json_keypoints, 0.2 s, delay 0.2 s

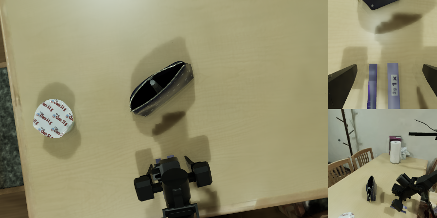R 378 20 47, 59 6 -81, 10 -99 0, 86. Camera 434 18 1213, 8 0 -100, -13 -99 -1
{"arm": {"points": [307.9, 12.2, 143.9, 372.7, 72.3, 47.0, 383.6, -33.0, 46.8]}}

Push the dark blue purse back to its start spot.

{"arm": {"points": [376.2, -7.3, 118.4, 458.7, 57.0, 39.2, 470.8, -48.3, 37.3]}}
